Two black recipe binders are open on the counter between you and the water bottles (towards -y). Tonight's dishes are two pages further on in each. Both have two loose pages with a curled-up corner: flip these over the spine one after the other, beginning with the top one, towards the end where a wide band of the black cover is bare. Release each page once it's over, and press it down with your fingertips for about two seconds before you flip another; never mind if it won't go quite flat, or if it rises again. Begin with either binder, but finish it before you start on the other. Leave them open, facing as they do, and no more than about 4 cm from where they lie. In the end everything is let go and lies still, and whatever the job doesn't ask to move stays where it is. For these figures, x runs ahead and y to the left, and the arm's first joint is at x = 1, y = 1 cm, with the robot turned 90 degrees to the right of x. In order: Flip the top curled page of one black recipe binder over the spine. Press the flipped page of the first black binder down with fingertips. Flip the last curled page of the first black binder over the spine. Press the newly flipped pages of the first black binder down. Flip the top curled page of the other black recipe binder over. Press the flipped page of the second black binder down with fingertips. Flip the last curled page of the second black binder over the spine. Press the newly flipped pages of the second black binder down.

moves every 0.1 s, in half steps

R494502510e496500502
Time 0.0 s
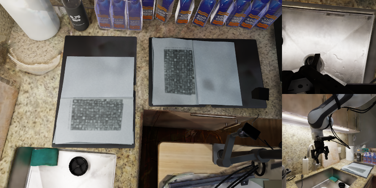C573 R445656163514598513500513401080e551560175

R476510543505502504500e486500507
R451524592512504508500e471498512
R426538648519506514500e452498519
R412556697526508515500e434500527
R410568732531508516500e420504531
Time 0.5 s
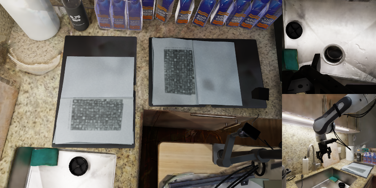C573 R435661185507597523497524403080e545560178

R417578755535504515500e410506535
R430582764539500513500e407512536
R451582761539496510500e409516537
R472580744537492506500e413518535
R491576722534488503500e420520533
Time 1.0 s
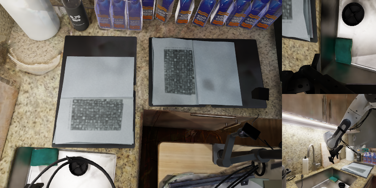C573 R426675236500589546497546411080e530562185

R504568692530484500500e431520530
R514558656525484498500e442520526
R516546618518486497500e456516520
R510530576511490499500e471512512
R501514538507494501500e482506505
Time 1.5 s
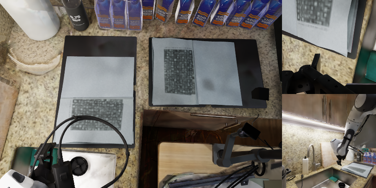C573 R430686262498582558505558418080e521565189

R495502514
R490496502
R492496501
R495496503
R495496506
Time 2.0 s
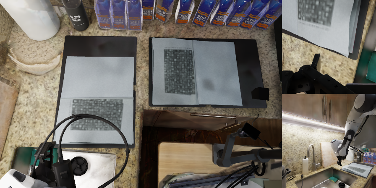C573 R429686263497581558506558419080e520566189

R496496505
R497498503
hold
hold
hold
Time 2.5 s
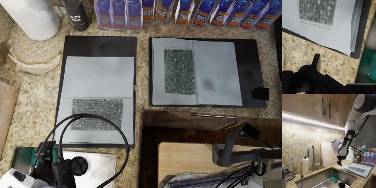C573 R429686263496581559505559419080e519566189

R495524503506500500460
R491548508513498501460
R487576512517498502460
R485592514520498502462
R484586521518498500472
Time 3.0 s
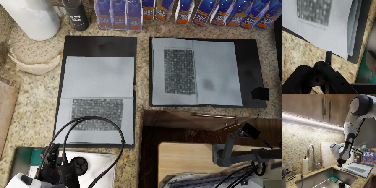C573 R428695264494575566506566425046e513569189

R482572527518500500481
R481546531516500500489
R482528532511500502500
R485512532507500501500
R489504533
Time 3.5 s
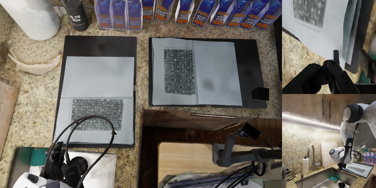C573 R427703268494570571506572431030e503574189

R492500536
R494500537
R495496536
R497494537
R498476533497498500488
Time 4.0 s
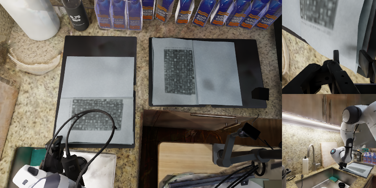C573 R426702274494569572504572431029e502575190

R498460530497498500488
R500430537493500502481
R501406541487502502490
R506394548478502504491
R509394553469502505500
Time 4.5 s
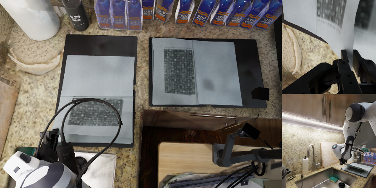C573 R425690282494572569501569427008e507572192

R511404557465500506500
R511416557465498506500
R508428558465496506500
R504436556466496505500
R498446562465494506500
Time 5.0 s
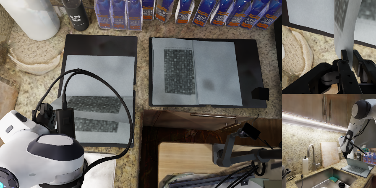C573 R427675295490585552497552415008e515569198

R499454568465492506500
R499470550473492503500
R496480555472492505500
R491490561469492505500
R488496553472492505500
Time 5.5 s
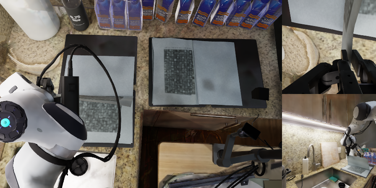C573 R428668307484591537496537407008e516570203

R486498568471492506500
R483502573469492508500
R480504568471492509500
R479510578474492512512
R478516582475490513512
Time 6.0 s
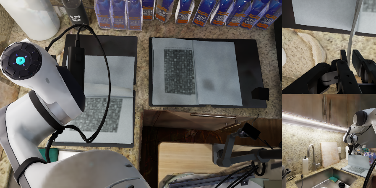C573 R429667321480595524495524403015e512577213

R477518578478490513509
R477526584482490514511
R474532584487490515510
R474536587491490516508
R474528563492492515500
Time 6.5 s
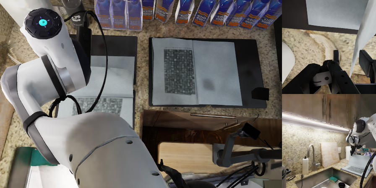C573 R430672338474595519496519402031e508587226

R476532564495492512500
R476534564498492509500
R477536568499492507500
R479548569496494505500
R480558571494494500500
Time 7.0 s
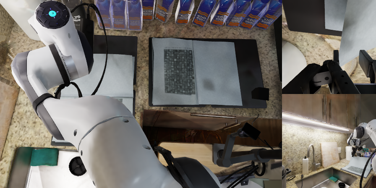C573 R429680350474594521496520402031e506597234

R481554561493494502500
R501560538488496495500
R522566514484498488500
R538568499480498483500
R550566491479500484500
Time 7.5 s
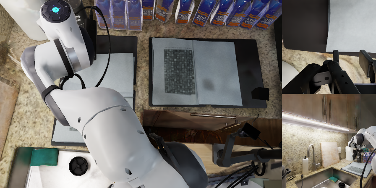C573 R433693354481597514498514401031e504610241

R554562487478500489500
R556556485478502491500
R540536490483500495500
R531530490484500497500
R521528489486498498500
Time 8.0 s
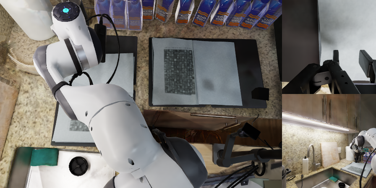C573 R441703352487599506497505400031e505614244

R516530488487498499500
R515530489489498501500
R509526492492496501500
R505522494493496502500
R500518494493496502500
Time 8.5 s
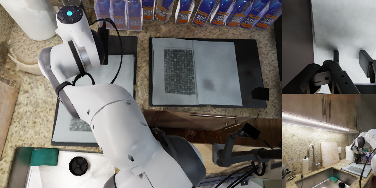C573 R444708351490599503497502400031e505616245

R498518496495496503500
R498520496493496505500
R498524496493496505500
R498522496493496505500
R498522496493496505500
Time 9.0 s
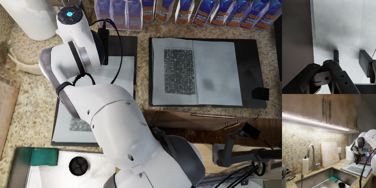C573 R444709351490599503497502400031e505617245

R498520496493496505500
R500520494493496505500
R498520493493496505500
R498518493493496505500
R498518493493496505500
